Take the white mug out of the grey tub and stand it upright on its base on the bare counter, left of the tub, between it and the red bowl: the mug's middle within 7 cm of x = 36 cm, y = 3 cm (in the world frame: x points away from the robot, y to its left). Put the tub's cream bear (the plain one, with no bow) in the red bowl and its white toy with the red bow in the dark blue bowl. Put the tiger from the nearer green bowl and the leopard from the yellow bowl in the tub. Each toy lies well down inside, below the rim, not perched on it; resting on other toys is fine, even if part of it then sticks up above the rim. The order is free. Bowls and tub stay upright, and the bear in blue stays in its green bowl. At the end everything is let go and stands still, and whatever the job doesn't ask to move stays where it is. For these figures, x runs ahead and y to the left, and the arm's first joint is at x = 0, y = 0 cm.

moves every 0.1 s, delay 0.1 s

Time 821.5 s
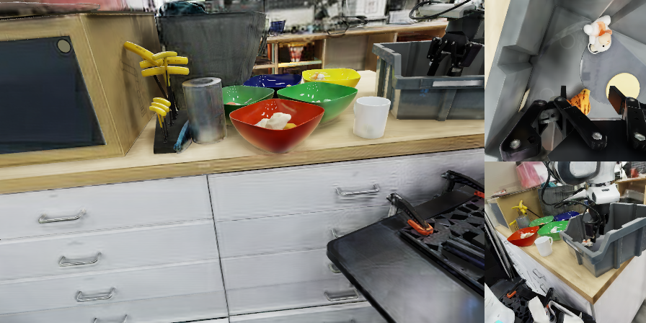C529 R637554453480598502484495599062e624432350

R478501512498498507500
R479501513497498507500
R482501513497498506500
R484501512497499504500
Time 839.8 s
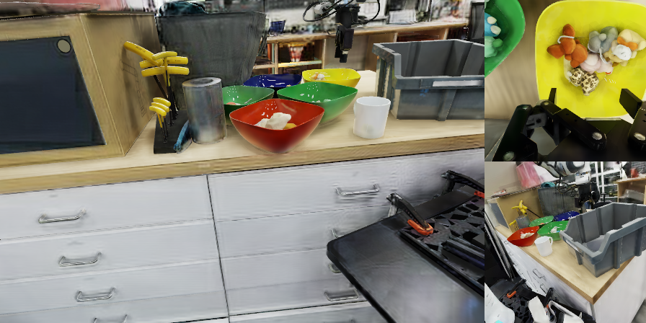C529 R580547500494600502512498599087e598450382

R515508501498502494500
R514507501498502494500
R512505500498502495500
R510503501498502496500
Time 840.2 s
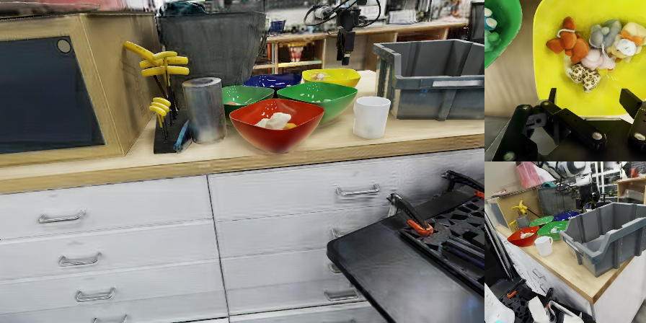C529 R582549500497600501511499599087e597451383

R509502501498502496500
R508501500498502497500
R508501500498502497500
R508501499498502497500
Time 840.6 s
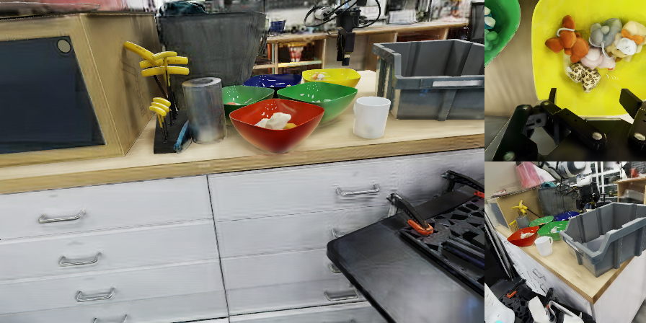C529 R582549500497600501511499599087e597451384

R507501500499502497500
R503501500
hold
R498501500
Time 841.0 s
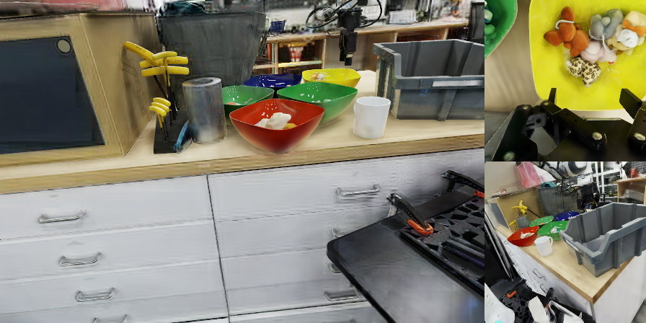C529 R585549500500600500513500599087e597452384

hold
hold
hold
hold
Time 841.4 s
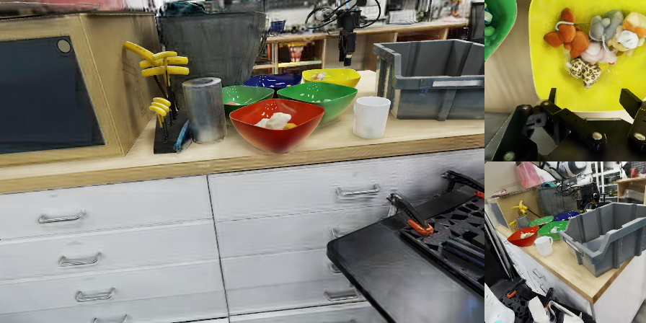C529 R584550500500600500513500599087e597452384

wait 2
R497508501500509500500
R495517502500517500500
R493526503500523500500
R491531505500526500500
R490537507502521501500
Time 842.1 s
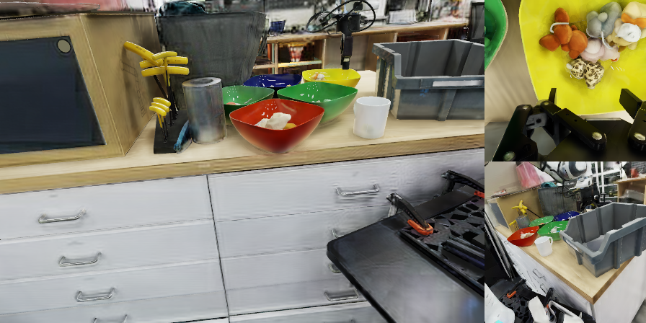C529 R584554499501600498528501596087e597453386

R490537508502514501500
R492535507503509501500
R494530506503506502500
R494520506503504502500
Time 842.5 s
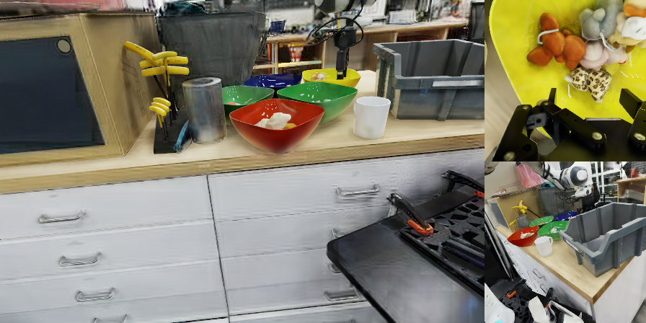C529 R583564500502600497542502591087e594458389

R495516504503502502500
R495513503503502502500
R495512503503501502500
R495512502502501502500
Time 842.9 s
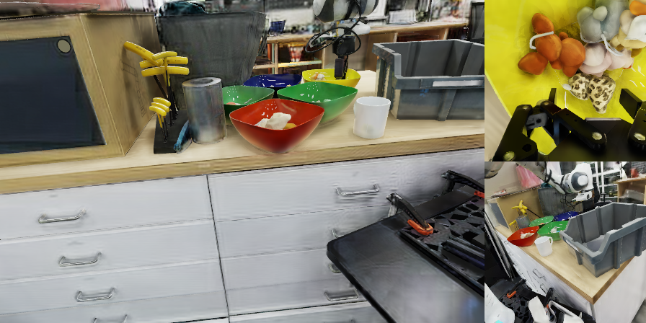C529 R583570501502600498543501590087e593460391

R495511502502501502500
R495511502502501502500
R495511503503501502500
R496508503503501502500
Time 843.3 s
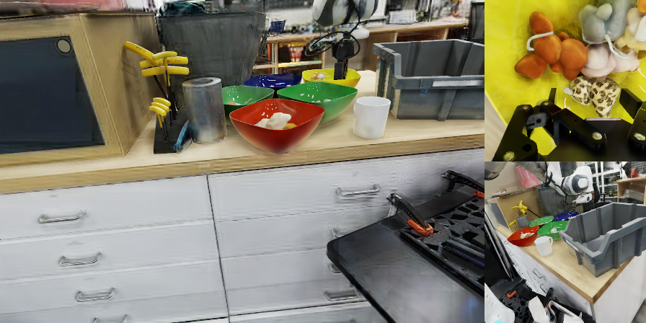C529 R583573501502600497543502590087e593461391

R496506503503501502500
R496504502503501502500
R496502502503501503500
R496502502503501503500
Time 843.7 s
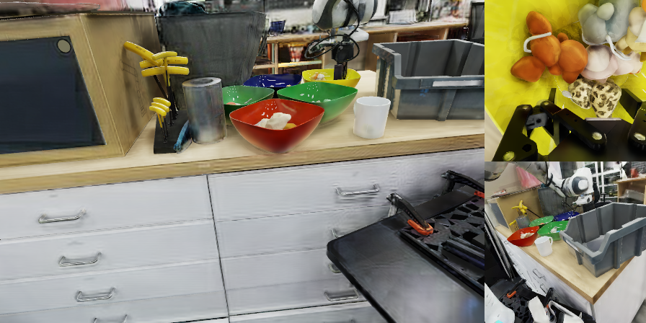C529 R583574501502600498543501590087e592462392

R496502501502501502500
R497502500
R499502498501500501460
R499501498501499501460
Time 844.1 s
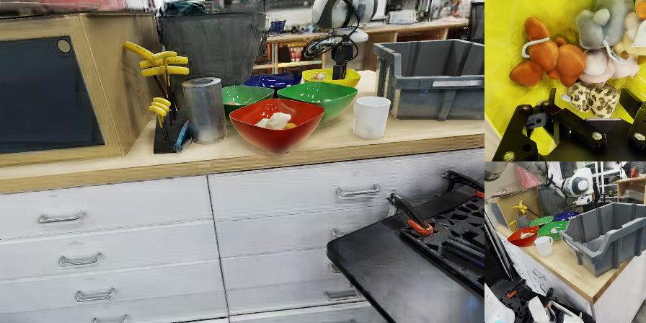C529 R582574502500600499545501590086e592462392

R500500498500499500460
R501499498500499500460
R502498498500499500460
R502498498500499500460
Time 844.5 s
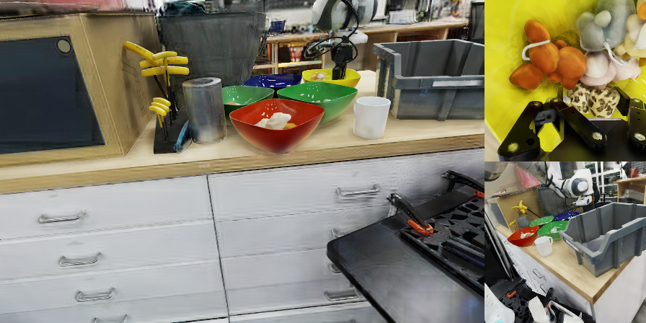C529 R581575502500600500545500589070e592462392

R501498498500499500460
R501498498
R501498498
R501499499
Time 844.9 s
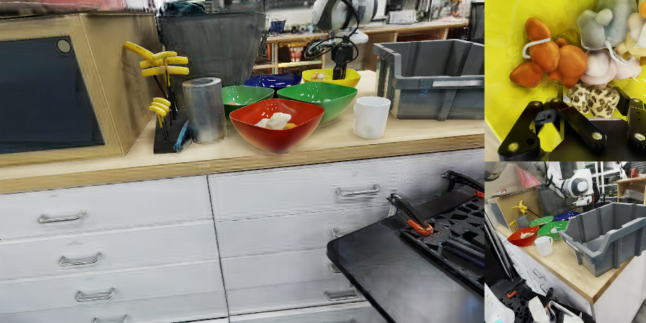C529 R582575502500600500544500590069e592462392

hold
hold
hold
hold
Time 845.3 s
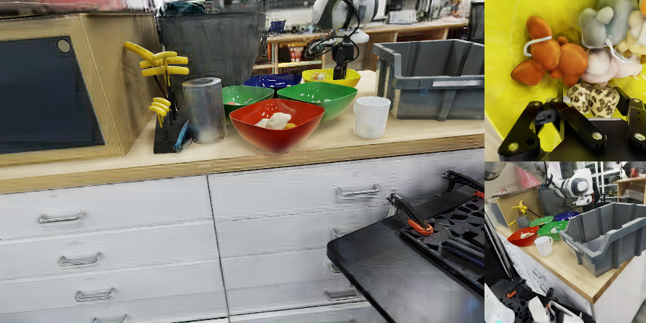C529 R582575501500600500544500590069e592461391

hold
R499483500
R499466500
R499451500
R500441498
R501434497498499498490
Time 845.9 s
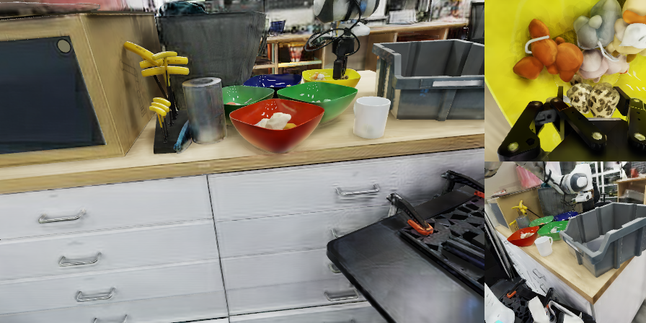C529 R581567502498600502544499590069e593458389

R502430498497497497490
R503427499497496495490
R503424500497496495490
R504423501498495494490
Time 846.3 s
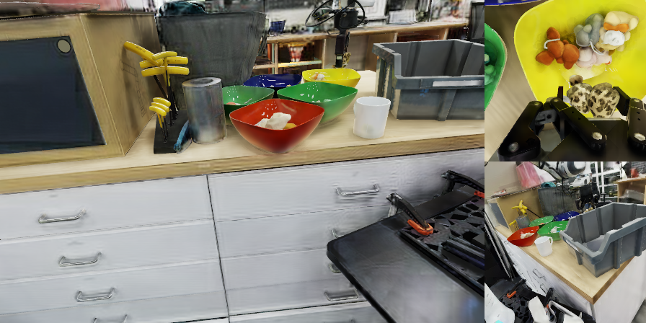C529 R581547501498600501542500591069e596452384

R504423502498495494490
R504446502498496494490
R504469503498498495490
R505489504498499495490
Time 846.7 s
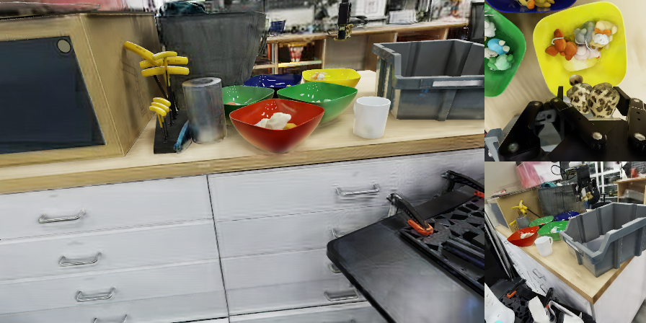C529 R580526501499600501537500593069e598449381

R506499504498500495490
R507501504498500495490
R507501505498500495490
R505500506499500496490
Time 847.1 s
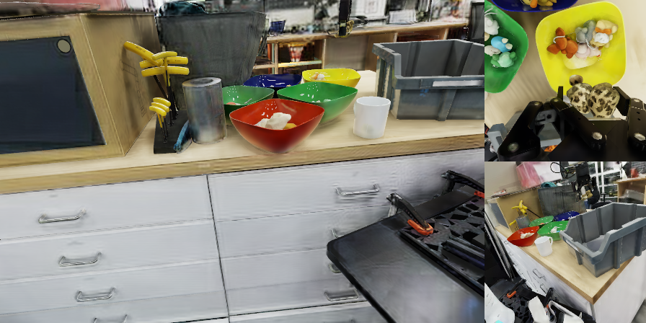C529 R581525500500600499537501593069e598450381

R502498507
R501496506
R500496504
R501497502
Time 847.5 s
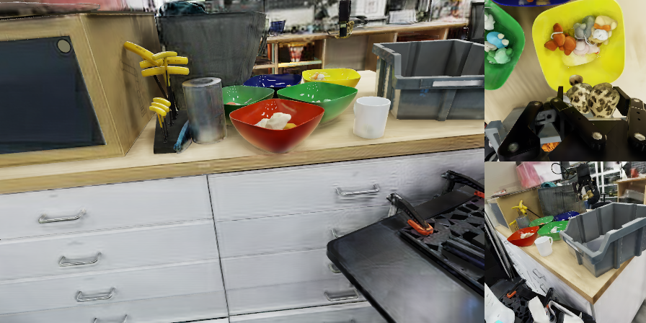C529 R582525501504600498536500593069e597451383

R500498500
hold
R498501498
R498501498
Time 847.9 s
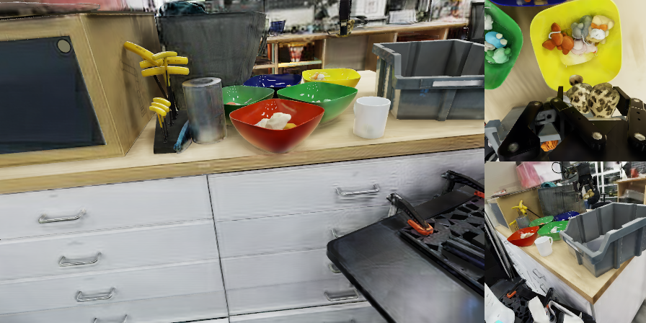C529 R582524502504600499536500593069e597452384

R498501498
R498501498
R498501498
R499501498
R499501498
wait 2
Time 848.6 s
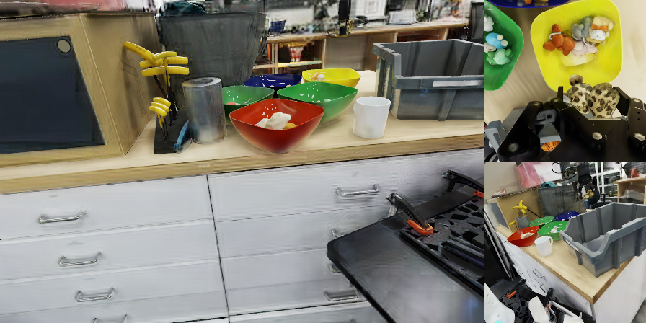C529 R582525502504600499537500593069e597452384

hold
hold
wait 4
R515498495
R529498491500499500490
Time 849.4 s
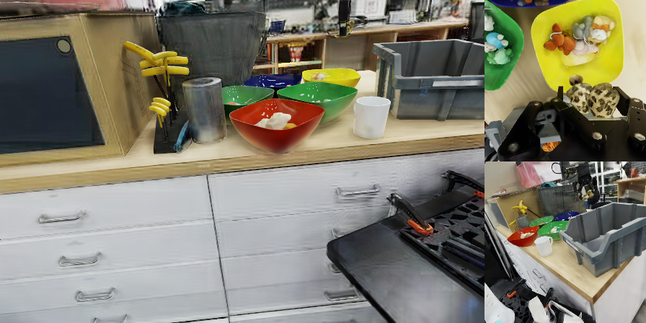C529 R582525501503600498537500593069e597451383

R542499487500498499490
R534499490501497500490
R536499488501495500490
R538500487501494499490
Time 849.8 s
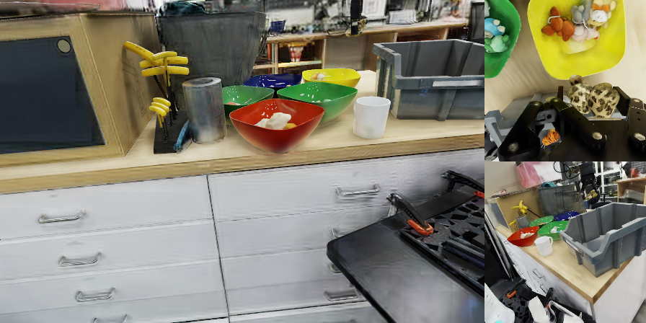C529 R591525499504600497538501592069e600448381

R544500485501494499490
R535500489501495499490
R536500489501495500490
R539500488501494499490
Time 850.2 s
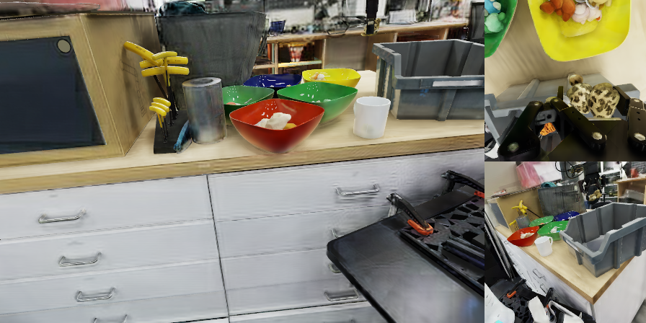C529 R602525495504600497536501593069e604445377

R545500487501494499490
R536500490501495499490
R537499490501495499490
R539498489501494499490
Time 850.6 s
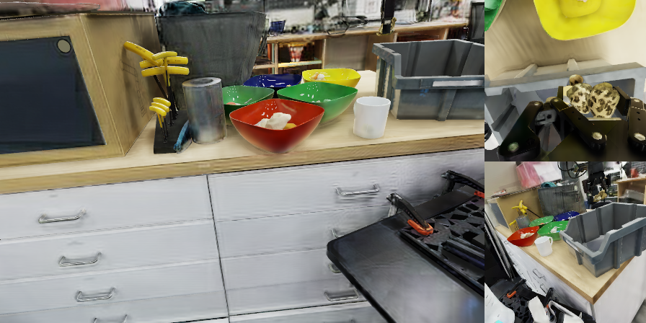C529 R613525491505600497534501594069e608442374

R545499488501494499490
R536499491501495499490
R538499491501495499490
R540499490501495499490
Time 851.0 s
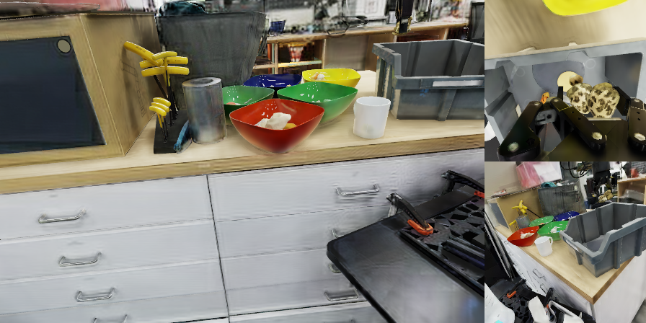C529 R624525487506600497532501595069e611440371

R545499489501494499490
R536499492502495499490
R537503492502494499490
R538508491501494498490
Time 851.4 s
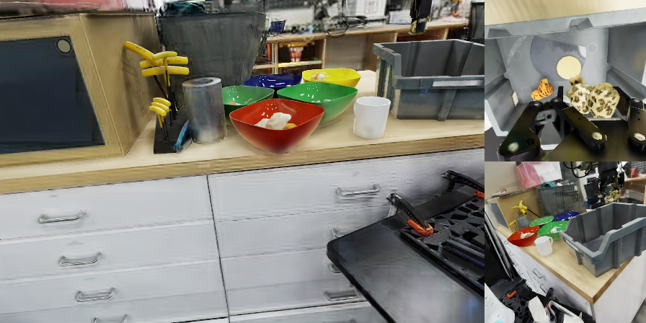C529 R634525484507600497530501595069e614438368

R544513490501493498490
R543522491501494498490
R540530492501495499490
R535535493501495499490
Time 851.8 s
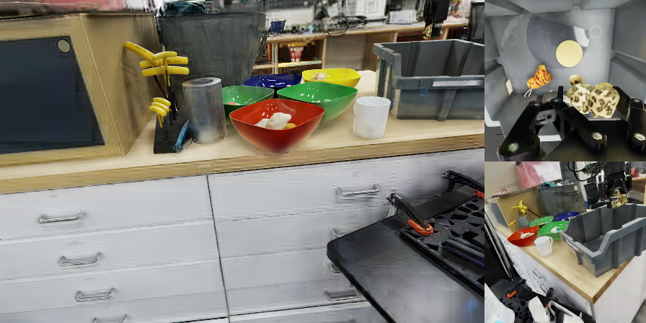C529 R645530481508600497527501596069e616438367

R527540496501495498490
R521544500501495498490
R517548503501495498490
R513535505500496499490
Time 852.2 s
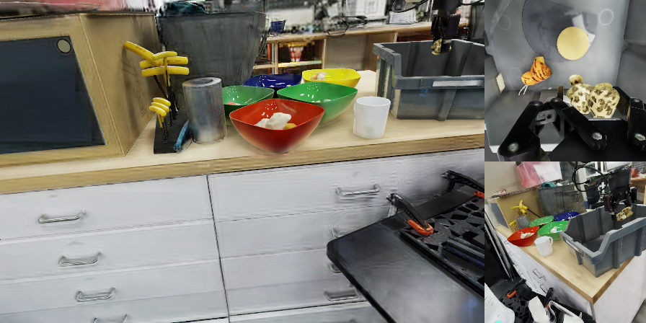C529 R651542477509600497525501597069e617438368

R512536506500497499490
R511536508501497500490
R511539509502497500490
R511534508501497500490
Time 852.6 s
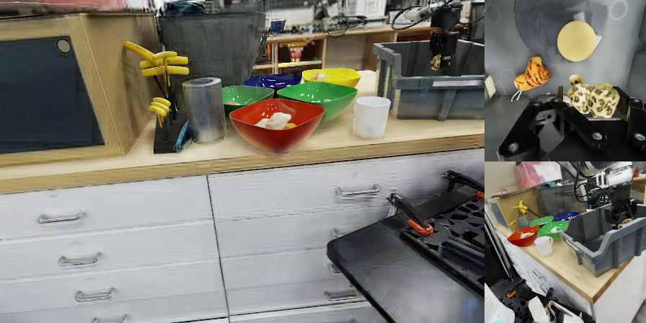C529 R653553477510599496523501597069e616440372

R511531508501497500490
R510525509501497500490
R509522509502497500490
R508517509502497500490
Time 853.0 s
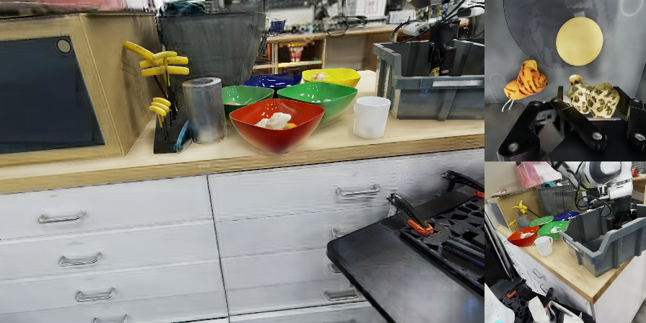C529 R654562476511599496522501597069e615443376

R508514509
R508512508
R508511508
R508511508
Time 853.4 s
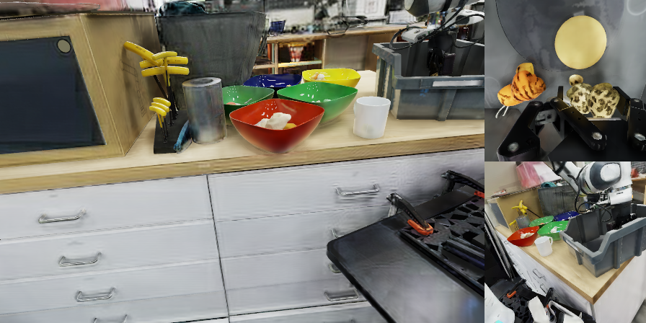C529 R654566476511599497522501598069e615444378

R508511508
R508511509
R508509509501498501519
R508506509501498501519
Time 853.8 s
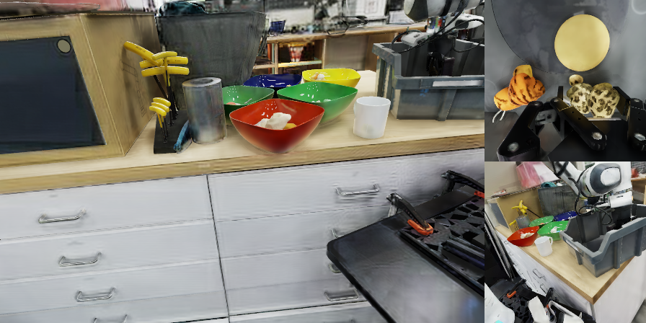C529 R654569476511599497522501598069e615445379

R508503509501498501519
R508501510501498500512
R508501510
R508501509
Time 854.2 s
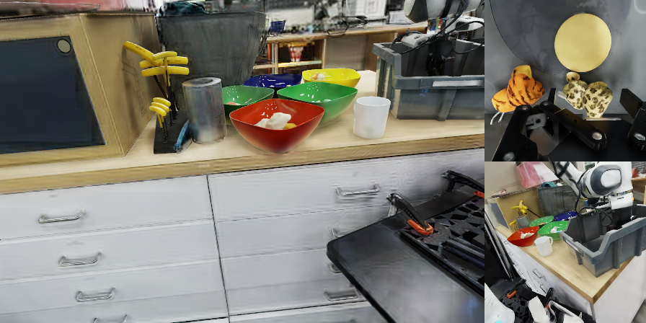C529 R654570476510599497521501598088e615445380

R507501508
R505501506
R503500504
hold
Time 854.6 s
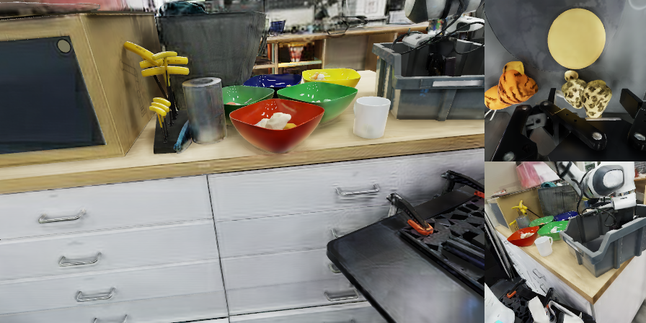C529 R656571478510599498520500598088e615446381

hold
R499499498
R499499497
R498499497
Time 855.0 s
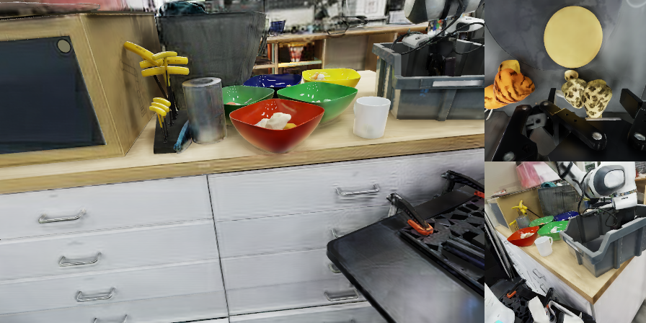C529 R657571479511599498520500598088e615447382

R498499497
R498499497
R498499497
R498499497
R498499497
R498499497
R498500497
R499499497
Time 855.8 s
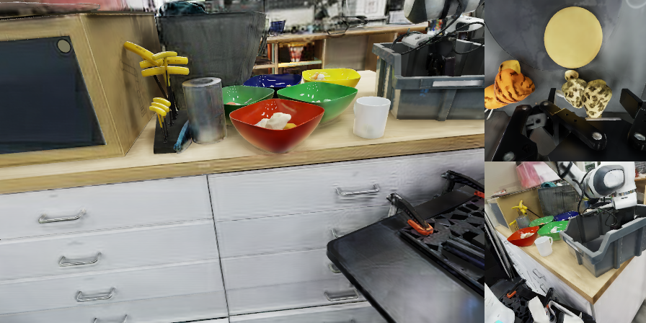C529 R656570479511599498520500598088e615447382

R499499498
R499499498
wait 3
R497478500
R495457501
R494438502
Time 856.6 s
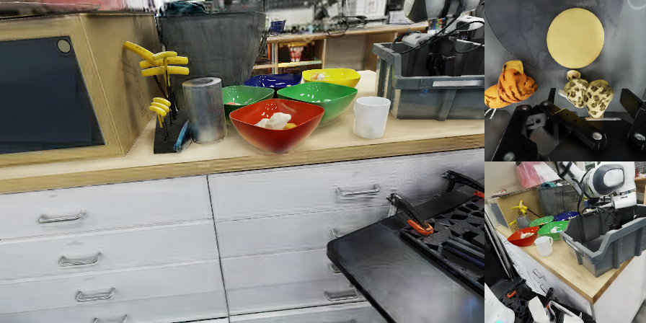C529 R656569478510599497520501598088e615446380

R495427503
R496423504
R497425504
R498427505500502497500
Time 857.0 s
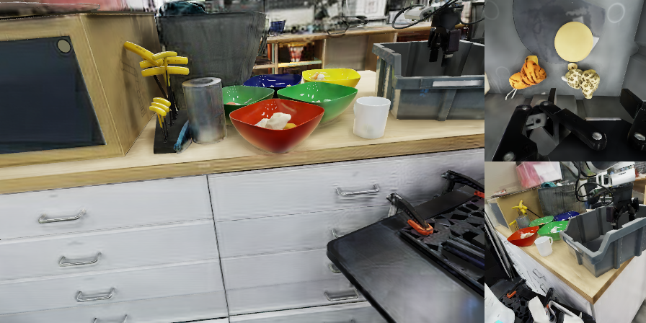C529 R653549478508600498519501598088e616440372

R499428506500502497500
R501450506500502496500
R504471506500502496500
R506489506499502496500
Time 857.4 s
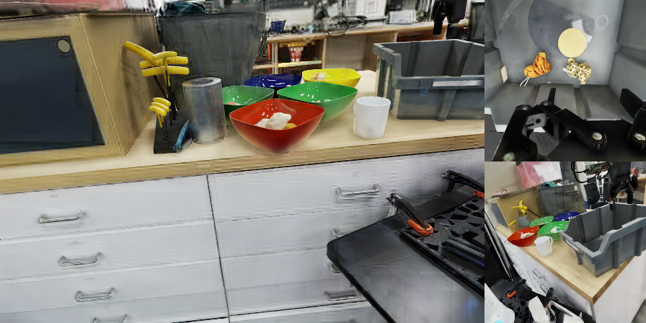C529 R650530478506600499518500598088e618437365

R507499506499502495500
R507500507499502495500
R507500508499502495500
R506500508500501496500
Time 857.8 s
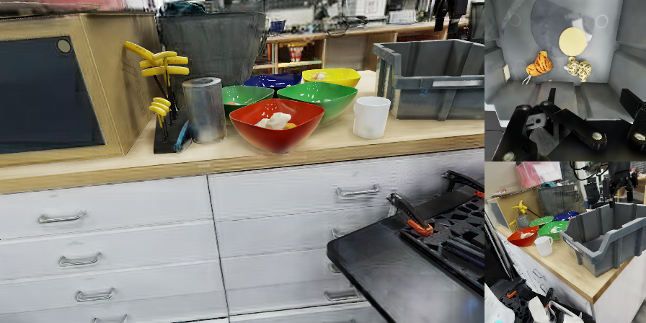C529 R651528478507600498519500598088e618436364

R504500507500501497500
R502500505
R501500503
hold
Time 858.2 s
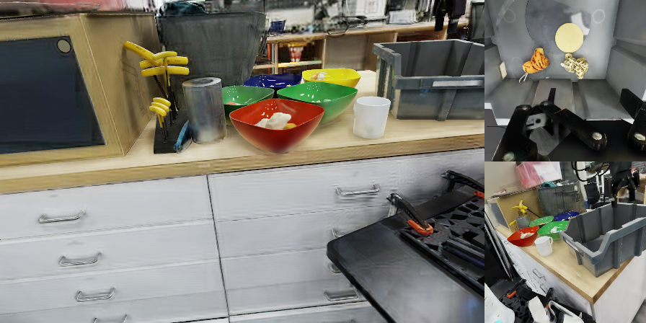C529 R652528480510599498520500598088e618437366

hold
R500499498
R500499498
R500499498
R500499498
R500499498
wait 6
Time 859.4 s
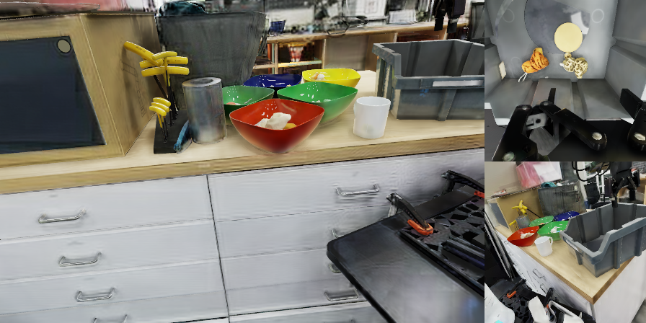C529 R652528480511599498520500598088e617437366

hold
hold
hold
R500502499
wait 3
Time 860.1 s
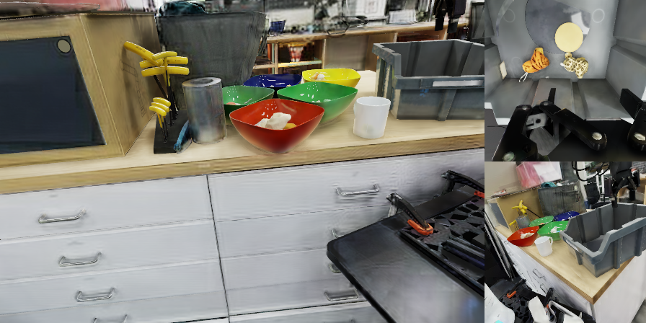C529 R652528480510599498520500598088e618437366

done
